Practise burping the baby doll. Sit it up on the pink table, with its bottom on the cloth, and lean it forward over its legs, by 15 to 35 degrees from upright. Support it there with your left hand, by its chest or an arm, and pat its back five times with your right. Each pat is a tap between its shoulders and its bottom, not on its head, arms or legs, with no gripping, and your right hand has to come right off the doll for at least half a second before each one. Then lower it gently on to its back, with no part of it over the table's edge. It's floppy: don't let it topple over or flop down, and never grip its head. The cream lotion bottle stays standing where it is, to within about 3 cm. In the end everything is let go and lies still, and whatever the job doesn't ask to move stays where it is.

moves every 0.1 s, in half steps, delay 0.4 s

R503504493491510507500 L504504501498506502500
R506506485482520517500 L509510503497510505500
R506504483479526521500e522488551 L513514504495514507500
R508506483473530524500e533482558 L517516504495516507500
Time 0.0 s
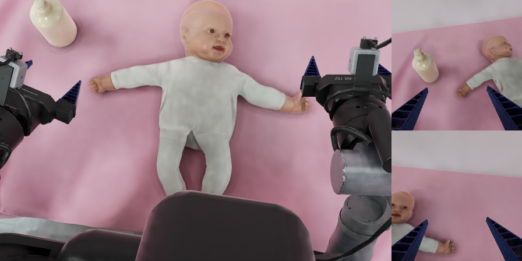C581 R563721317501556583600498500104e558719212 L429725311535557574592495460103e391699199

R507512479468534527500 L519520505493518507500
R505512477464538532500 L521524505491522509500
R507518477462540530500e692382542 L521524507491524509500
R511528468454546533500e646384543 L521528507491522509500
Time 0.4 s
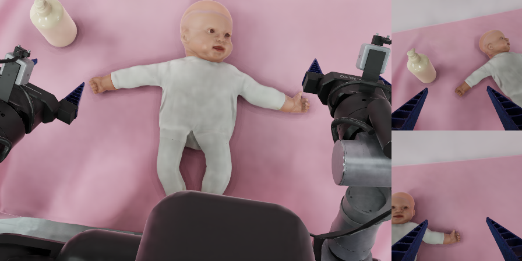C581 R565724313506568573598511483104e561717219 L431727312539560570588498453103e388697203

R505538469451556540500e581410544 L524534509492524511500
R501538480455556537500e530448538 L527536506492526511500
R484544490463550538500 L526540508491524509500
R479550493467552537500 L526544508491524509500
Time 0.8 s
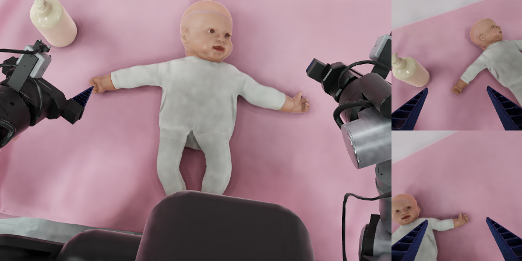C581 R564727309504585553585525454104e582705229 L435732313545566559579500439103e384695212

R467558497471554539500 L526548508492524511500
R462560502473554538500e490510498 L527552508492524511500
R458564504475554538500e497508492 L527552508491522509500
R464568505476552532500 L526552508491522509500
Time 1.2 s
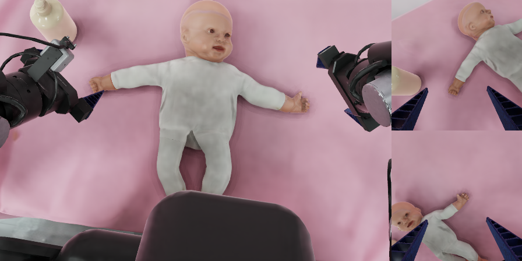C581 R562736304492596525551525418104e590695235 L441740314550573546567502426103e383694223

R458564504478544530500 L525548506491520507500
R463556508482540527500 L523544505493516507500
R471548508485536522500e491512491 L519536505495514507500
R475542506487530520500e495508491 L517532504495512505500
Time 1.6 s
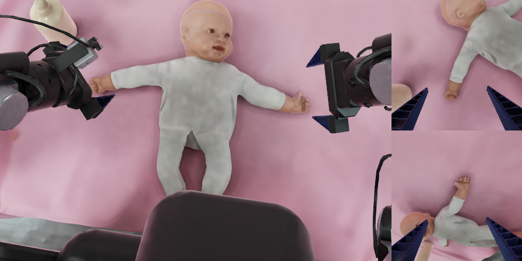C581 R554748305473595514508517402104e586699235 L446751316551580533553502415103e385695234

R488526500491516509500 L509518503496506503500
R493510497497504505500 L502506500
hold
hold
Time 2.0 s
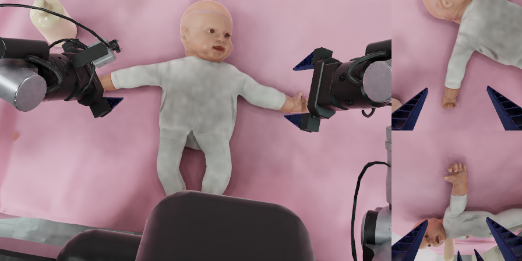C581 R546759307459590512478503403104e581703234 L451759317550583524542500409103e389697242

hold
hold
R492520501500500500490 L508526501500500500494
R484542502500500500490 L516550502500500500494
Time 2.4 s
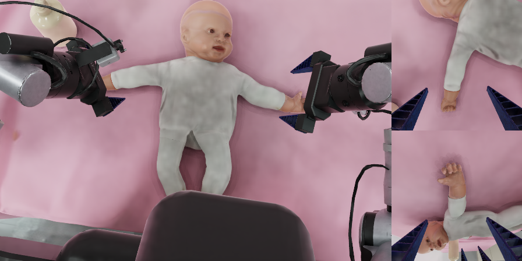C581 R545761307456589512474500404104e581704234 L451760317550584522541500409103e391698244

R481550497498500500486 L521558503500500500492
R483546496498500500491 L518552510500500500495
R490528498500500498495 L509530507
R492524499500500498490 L507524509500500500495
R490526501500500500491 L508528515502500500495
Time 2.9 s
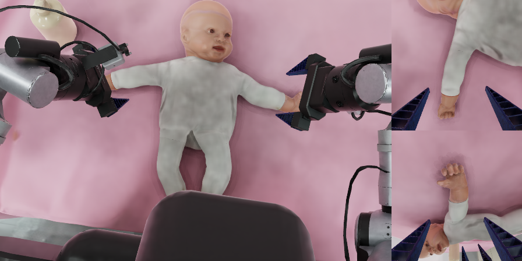C581 R543766308456589512473500404093e579705234 L453767317550584522540500408097e393700244

R490524499498500500495 L510526511
R492520501500500500491 L506520501500498500492
R494518503500498500491 L508518497500500500493
R494516499500498498495 L507518495
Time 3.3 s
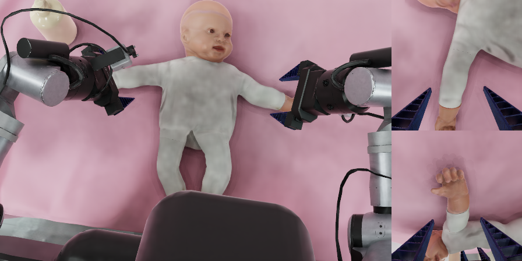C581 R541772308456589512473500404080e576706234 L456774319550584521540500408090e397703245

R496510501 L504512497
R494510501500500500494 L503504495500500500487
R498512500500500500494 L503502493500500500487
R496510501 L504502489502500500493e489494496
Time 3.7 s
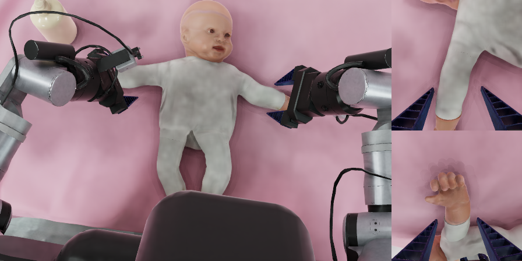C581 R539776308456589512473500404070e575707234 L457778319550584521540500408082e399704246

R496508501 L504502487e487494494
R496508501 L502502488
R498504500500500500460 L501500494500500500460
R498502500500500500460 L500500498500500500460
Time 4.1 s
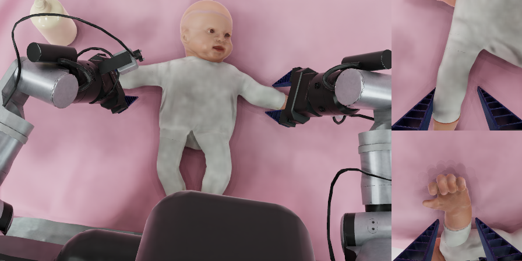C581 R538778308456589512473500404065e574707235 L458780318550584522540500408070e400705245

R498500500500500500460 L500500500500500500460
R498500500500500500460 L500500500500500500460
R500500500500498500460 L500500500500500500460
R500500500500498500460 L500500500500500500460
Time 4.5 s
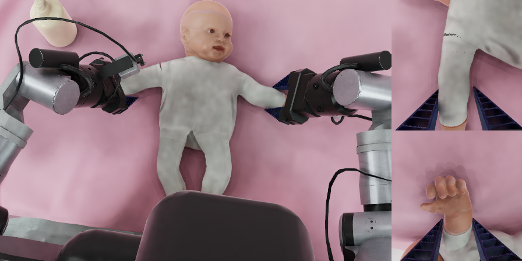C581 R538779308456589512473500404046e573707235 L459780316550584522540500408049e398704244

hold
hold
hold
hold
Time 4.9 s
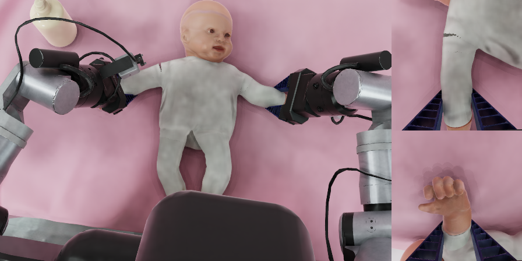C581 R538780308456589512473500404041e573707235 L459780316550584522540500408043e398704244

R494486501 L505480491498486502490
R490472501500502502490 L512462484495474505490
R486464504 L520452483497472505490
R482464505501502504490 L524450486499472504490
R481464505 L529450490497470505490
R479466505501502504490 L531452491494468503490
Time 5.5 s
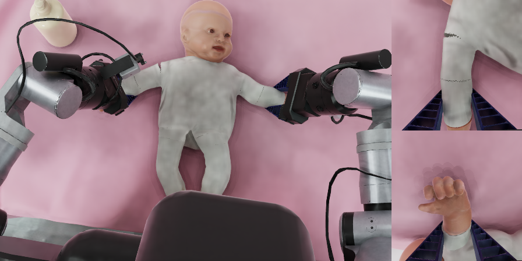C581 R538778308456589512473500404041e573707235 L459778315546585524547499412043e398704243

R475468506 L532456497492464503490
R475468508 L535458503491462505490
R473470510504500497490 L538458512491460505490
R473472512 L541460518492458503490
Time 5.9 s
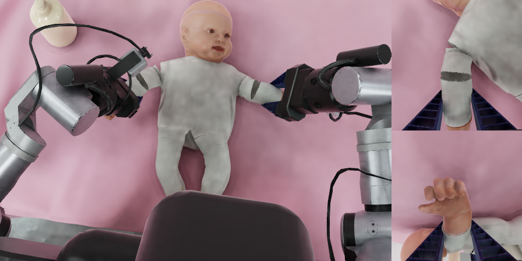C581 R534771309455588512472499404041e574707235 L462769312536589530567498426043e400706242

R476472514506502497490 L538464527492458501490
R482476513508506497490 L537468533494460499490
R488478514510510497490 L535472543497464496490
R496482513510514497490 L531476548499468496490e536480549
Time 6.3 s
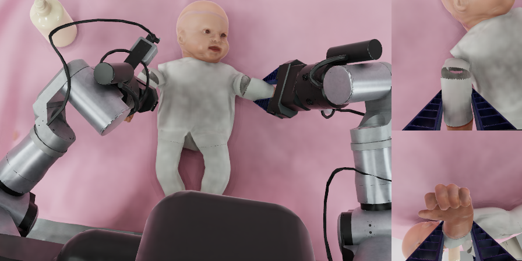C581 R529766309455588513471500404041e573707235 L468762312522593531586497450042e411710248

R500482514514514496490 L526478551503474493490e519476544
R506484511516516496490 L524478551509482493490
R505484507516516498490 L521478545515490490490
R507482505518514497490 L518476540519494489490
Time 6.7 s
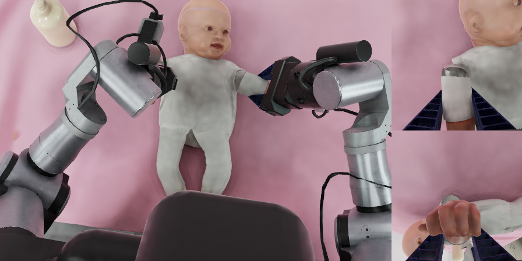C581 R527762311459589519466504406041e572708234 L474757318512594531597495477042e423710256

R504480499522512499490 L512474525524498486490
R501476494526508498490 L508470513528502486490e459510470
R499486492516504500490 L505480503517502491490e469502482
R499494496 L505486505508500497490
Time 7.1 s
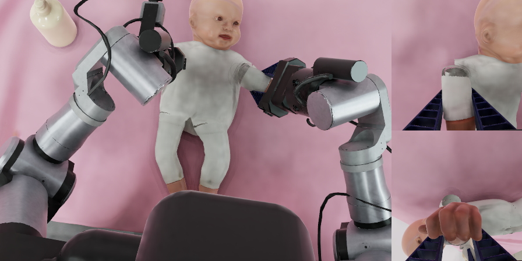C581 R528759313465588533456515412041e572711227 L478754327513592538599491488042e425708260

L505490505
R501498504 L505490505
R501498504 L503492506
R501498504 L503492506
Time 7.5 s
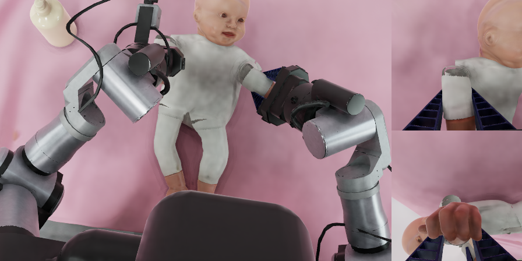C581 R528756312468583545452527416041e571714218 L479751328518585549598487487042e420709256

L505492505
L503494504
L503494504
L502496502
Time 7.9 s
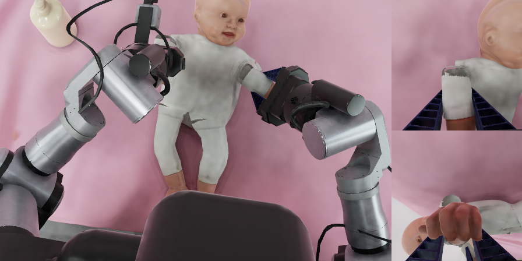C581 R528756312468583545452527417041e571714218 L479751329518585550598486487042e420709256

hold
hold
hold
hold
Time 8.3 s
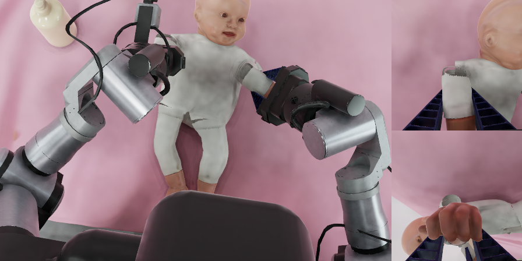C581 R528756313468583546452527417041e571714218 L480750329519584550598486487042e420709256

R496490488510500497490 L496490488508502497490
R493480477521498495490 L494482477517502491490
R486478464524496496490 L489482467521500491490
R488480457524496496490 L490484459519500491490
R487478453529496494490 L489484451521502491490
R486480449531496493490 L486486445523502489490
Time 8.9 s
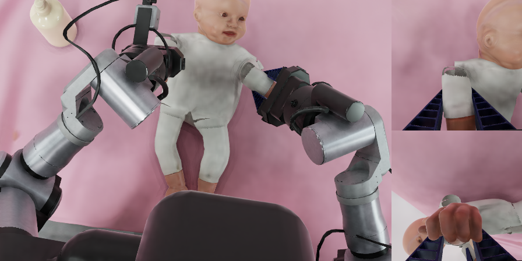C581 R528754312470581551452533419041e571715214 L479748328521581554598484486042e418710253

R483482440535492493490 L482490434525502488490
R484484434541490492490 L481492426525502488490
R483488428545490489490 L480500418522502487490
R485492425545488487490 L479504416522504487490
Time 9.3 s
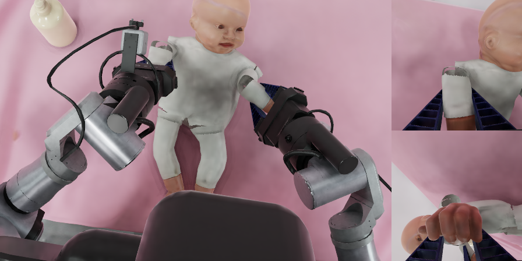C581 R527749305472569566456552427041e570715196 L477743321527569567596479483042e409712238

R485496423544486485490 L479512412517506491490
R487500427544486483490 L479516412513506492490
R489504429540484484490 L482518418511504492490e515440372
R490506431540482484490 L484522419509504495490e535440382
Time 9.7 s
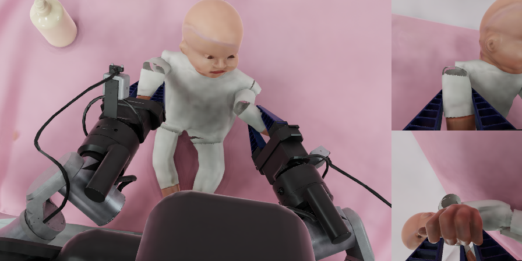C581 R525744293471546584466577446041e570707171 L474739308534549580593473476042e401709212

R491506439538482484490 L485524425507504495490
R491506443534482485490 L485528429506504497490
R495506450528484486490 L486530435504504497490
R495504454525484488490 L489530439502502500490
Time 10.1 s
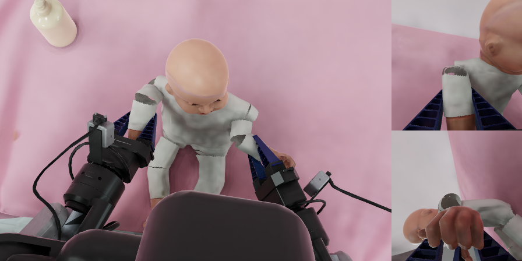C581 R523743279466520592481594473041e575697161 L471738293541535584590471468042e400698185

R498504462519488489490 L493528451500502500490
R501504467515492490490 L496526458498502500490
R502504473511496492490 L499522466498504502490
R505504477509498493490 L500520472
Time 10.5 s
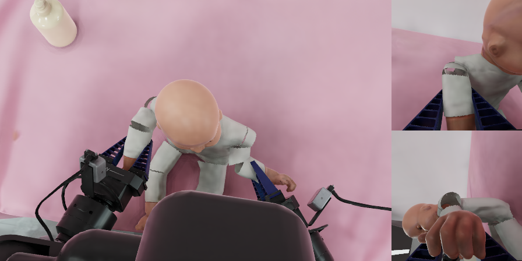C581 R522743268456501590494600496041e578696162 L469740281545527585588471463042e410689169

R504502485507500491490 L501518480498504502490
R503500491507500491490 L500516484e484496504
R501500496 L499514490e484498504
L503512491
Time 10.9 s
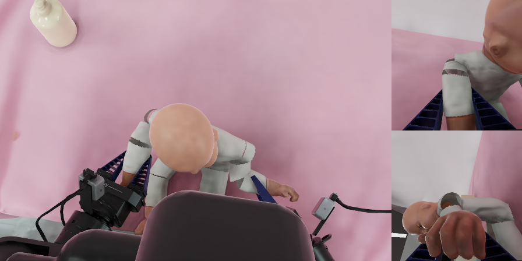C581 R523743262452495587502600507041e579696163 L468743274547525585587472460042e416685164

L501512492
L501512492
L501510492
L501508494
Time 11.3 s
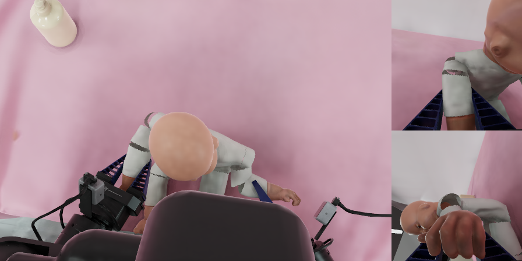C581 R524744260451494587506599511041e579696162 L468743273548525584587473458042e415684164

L501506494
L499504496
L500502498
L500502498
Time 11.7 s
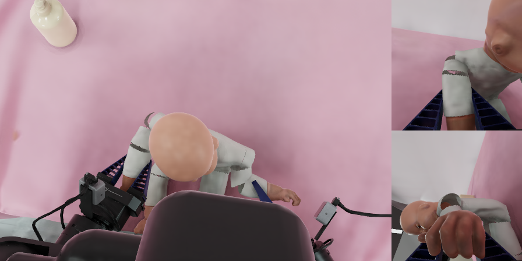C581 R524744260451494587507599511041e579696162 L468744272548525584587473459042e415684164

hold
R500502500500500502536 L502502498
R502506498500500502536 L504502497500502500490
R503516493498500498536 L506502497
R506528489493500495516 L504502499
R509536480487500492504 L504500499
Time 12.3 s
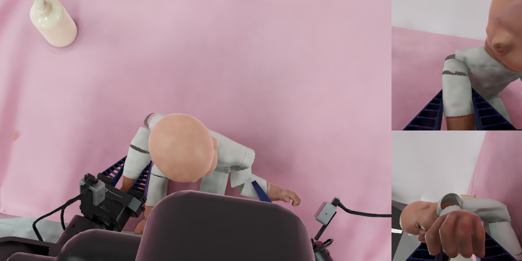C581 R524743260451493587506599511044e579696162 L468745272548526584587472459042e415684164

R512544474482498489500 L504500499502500500490
R519536463480500491500 L502502498504500499490
R524530456480504491500 L499504496
R531520451482504490500 L497506496502500502490
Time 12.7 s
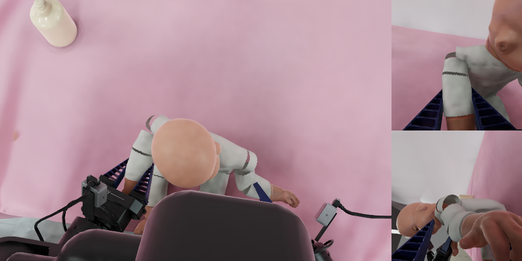C581 R524746259451496587507599509081e579695162 L469745271549526583586472458042e415684164

R537510450485502492500 L497506496504500501490
R544502457489494492500 L495506495504500501490
R547496465493488491500 L493508493504500501490e500502500
R552486484500478488500 L493510493504500501490e496502503
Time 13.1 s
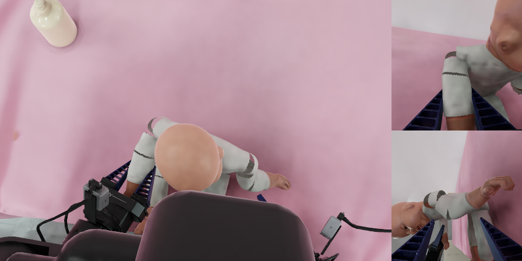C581 R528752252453510587513599496081e581689158 L470746270550525583586472457042e417684163

R552484498502468488500 L495510493504502501490
R552480521506458483500 L495508493
R547478533507452481500 L493510493504500501490
R535476557509448480494 L493510493
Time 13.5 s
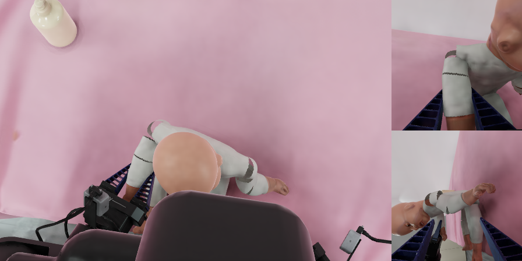C581 R537751244448518584519598491081e589679158 L470747268550522584586475455042e418684163

R523480571509446480494 L491512493504500501490
R504482584509446480488 L491510493
R492486592507446479490 L493510493504500501490
R470488596509448478481 L495508495e493506505
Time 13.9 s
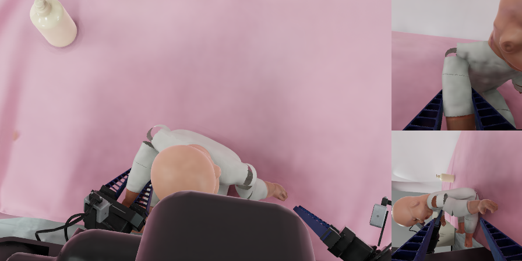C581 R546746249427521565530595503080e604672174 L470749265551520583585476453042e419685163

R458494595509450480485 L495510497502500500490e487506508
R436500586508454485470 L497508496504502499490
R425506582508458485477 L497504496
R415508565506464487467 L496502501504500501490
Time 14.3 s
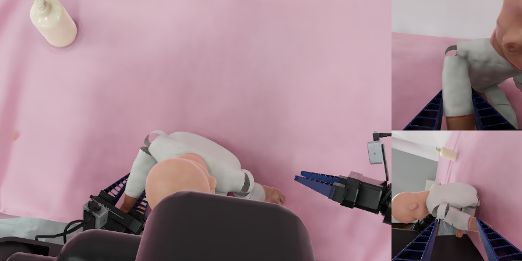C581 R544742265410530532538590521065e611673200 L469751263552518584585478452042e420685163

R411510556506472487477 L499500504
R415514539505480491486 L499498506
R417514529503486493500 L499498506e487504506
R432516516501492494500 L499496506e483504509
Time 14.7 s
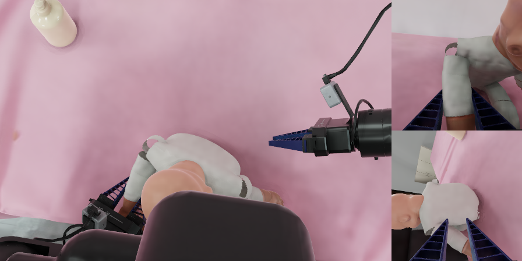C581 R530742281408539503537585538028e605680227 L468753261553517583584479451042e419686163

R439510511 L501498504
R460510506502498498492 L501498504
R472506502502496498492 L499498504
R491506505
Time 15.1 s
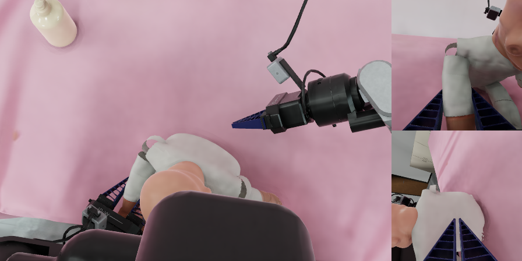C581 R511745288411544491535582546008e594684242 L468753261553516583585480451042e418687164

R501504504
R505506505
R505506503
R505504503
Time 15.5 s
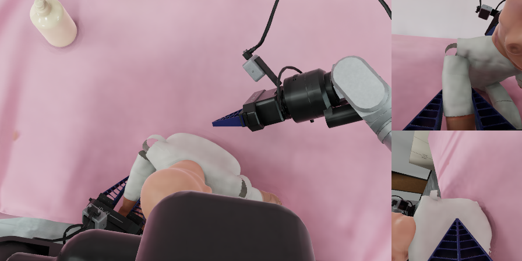C581 R502745288411545488535581548000e590685246 L468753262553516584585480451042e418687164

R505504503
R505504503
R503502504
hold
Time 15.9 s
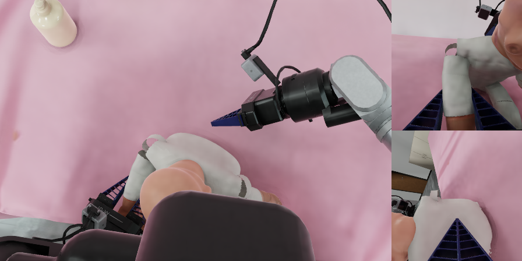C581 R502746289411545488535581548000e590685247 L468753262553516584585480451042e417687164

hold
hold
hold
R493504493
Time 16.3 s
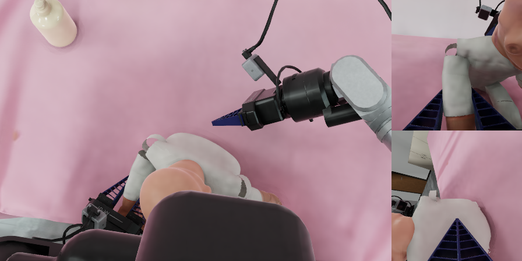C581 R503746289412545489535581547000e590685247 L468753262552516584585480451042e417687164

R485508484
R478518463
R474526447
R475524443
R476520451
R488510473
R496502488
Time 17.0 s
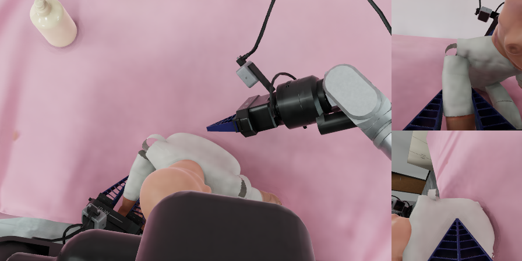C581 R499749285412546490536580548000e591686245 L468753262552516584585480451042e417687164

R510492511
R521480533
R524474553
R522472555
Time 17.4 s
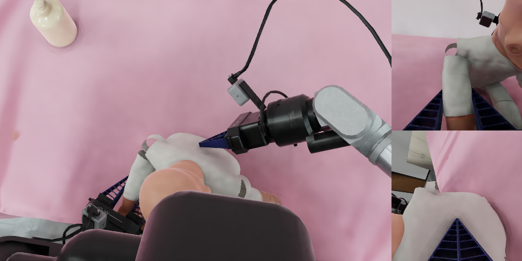C581 R496752279412546490536580548000e592687242 L468753262552516584585480451042e417687164

R510486527
R501498504
R485512470
R474522449
